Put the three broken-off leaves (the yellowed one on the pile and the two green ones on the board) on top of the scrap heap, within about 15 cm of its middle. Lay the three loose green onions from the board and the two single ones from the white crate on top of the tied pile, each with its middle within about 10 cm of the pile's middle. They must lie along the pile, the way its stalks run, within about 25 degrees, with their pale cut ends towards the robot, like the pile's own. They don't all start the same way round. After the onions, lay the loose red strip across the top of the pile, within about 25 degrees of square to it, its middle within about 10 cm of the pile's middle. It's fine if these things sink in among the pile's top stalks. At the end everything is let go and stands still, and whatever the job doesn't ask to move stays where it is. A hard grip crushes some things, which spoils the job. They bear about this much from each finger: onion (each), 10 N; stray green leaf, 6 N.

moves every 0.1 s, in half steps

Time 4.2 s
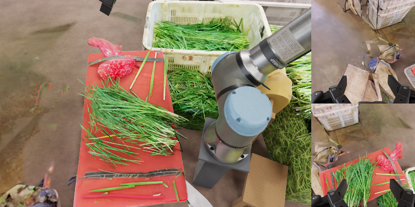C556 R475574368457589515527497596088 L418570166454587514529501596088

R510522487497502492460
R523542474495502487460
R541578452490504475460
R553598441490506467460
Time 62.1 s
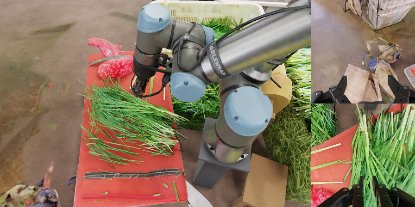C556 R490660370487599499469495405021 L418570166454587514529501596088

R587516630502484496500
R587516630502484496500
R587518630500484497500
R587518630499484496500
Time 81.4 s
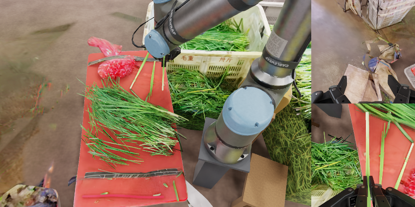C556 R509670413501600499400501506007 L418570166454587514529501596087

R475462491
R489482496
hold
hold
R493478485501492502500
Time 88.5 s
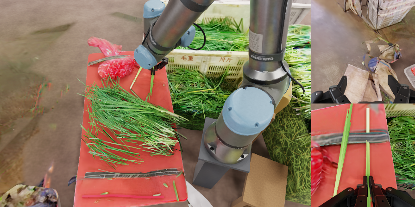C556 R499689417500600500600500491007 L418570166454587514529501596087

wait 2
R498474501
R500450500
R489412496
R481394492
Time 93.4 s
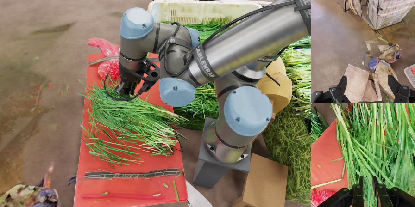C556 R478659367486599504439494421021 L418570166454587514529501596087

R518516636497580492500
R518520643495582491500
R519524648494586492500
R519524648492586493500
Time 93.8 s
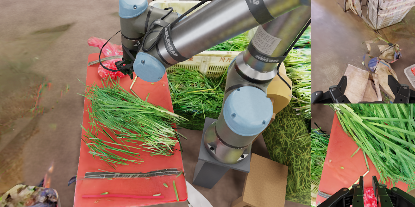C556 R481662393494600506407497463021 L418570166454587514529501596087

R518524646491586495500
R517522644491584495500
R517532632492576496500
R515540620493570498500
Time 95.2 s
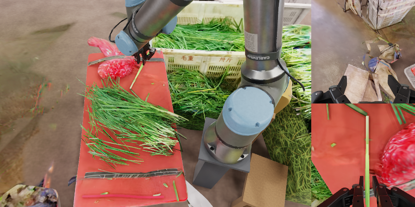C556 R486684429500600500405500532021 L418570166454587514529501596087

R503514510
R501506504
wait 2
R500502503
hold
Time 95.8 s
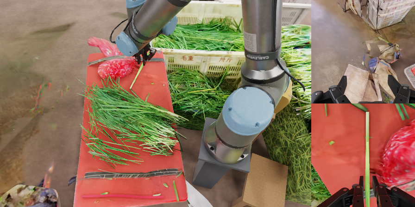C556 R486685430500600500405500532021 L418570166454587514529501596087

R500504500
hold
R500504500
hold
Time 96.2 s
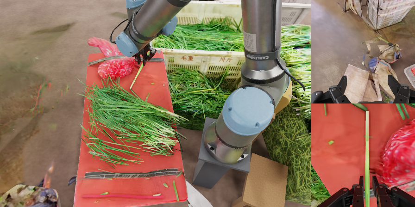C556 R486685430500600500405500532021 L418570166454587514529501596087

hold
R500502500
R500504500
R500504500
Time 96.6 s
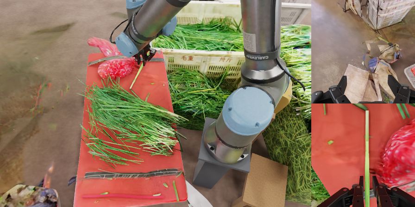C556 R486686430500600500405500532021 L418570166454587514529501596087

hold
R502504499
R502504499
R502504499
hold
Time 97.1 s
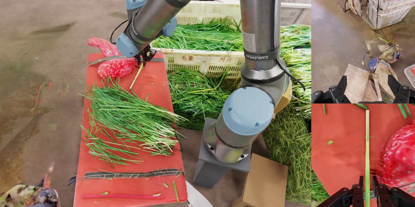C556 R486687430500600500405500532021 L418570166454587514529501596087

R500502500
R500504500
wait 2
R500502500
hold
R500504500
hold
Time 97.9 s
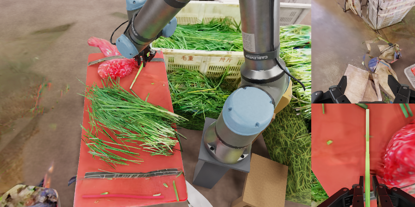C556 R486687430500600500405500532021 L418570166454587514529501596087

hold
R500502500
R500504500
R500504500
hold
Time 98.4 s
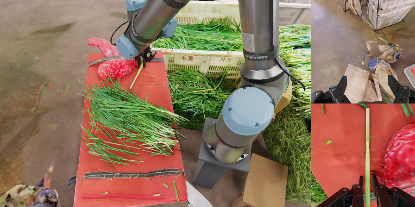C556 R486688430500600500405500532021 L418570166454587514529501596087

R500502500
hold
R500504500
hold
R500504500
hold
R500504500
hold
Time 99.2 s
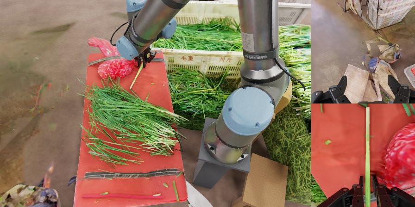C556 R486689430500600500405500532021 L418570166454587514529501596087

hold
R500502500
R500504500
R500504500
R500500500
hold
R500498500
R500496500
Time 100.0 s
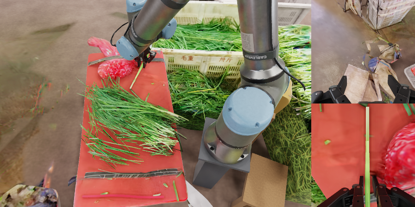C556 R486689430500600500405500532021 L418570166454587514529501596087

R500494500
R500492500
R498494501
R498496501
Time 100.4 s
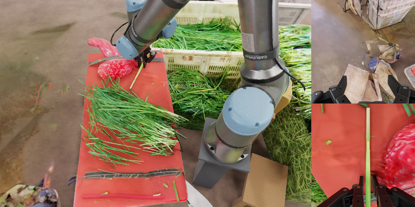C556 R486689430500600500405500532021 L418570166454587514529501596087

R498496501
R498496501
R498498501501500502486
R498500501500500500486
R498500501500500500487
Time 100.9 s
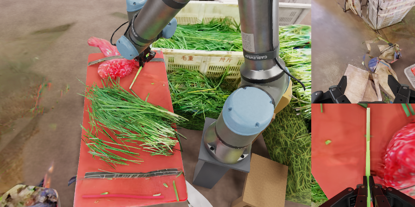C556 R486688430500600500405500532007 L418570166454587514529501596087

hold
hold
hold
R502476499
R502452499
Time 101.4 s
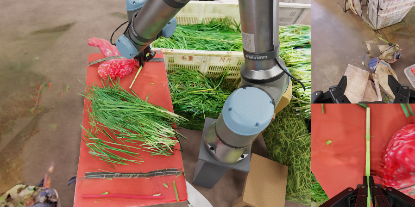C556 R486688430500600500405500532007 L418570166454587514529501596087

R507412492
R509394485
R516400478
R516422475
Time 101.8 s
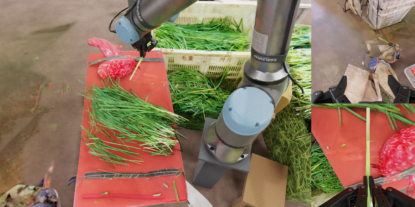C556 R488671427500600500405500532007 L418570166454587514529501596087

R512460483
R505482493
hold
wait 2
R493480485500490500500
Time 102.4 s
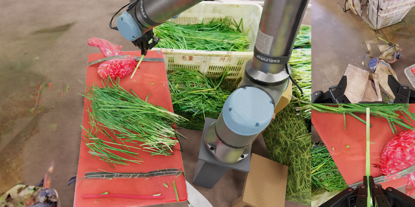C556 R489666425500600500405500532007 L418570166454587514529501596087

R488460471500480500500
R478436436503456500500
R477428412504440502500
R478444375508414504500
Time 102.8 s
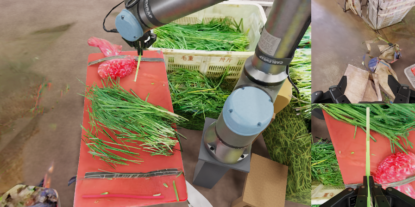C556 R486657416500600501400500509007 L418570166454587514529501596087

R483466358511400507500
R488488345512390509500
R488492345511388511500
R488498349507394512500
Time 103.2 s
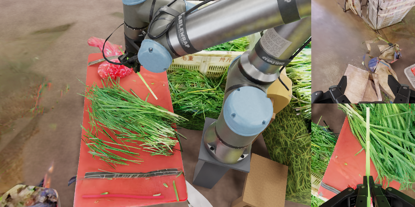C556 R484652389493600505416497446007 L418570166454587514529501596087

R489500356505400513500
R483526378503428510500
R480548396502448509500
R480562429500476503500
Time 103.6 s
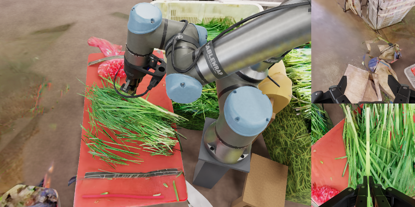C556 R481656365483599502453494412007 L418570166454587514529501596087

R486556450500488500500
R493534478
R498514491
hold
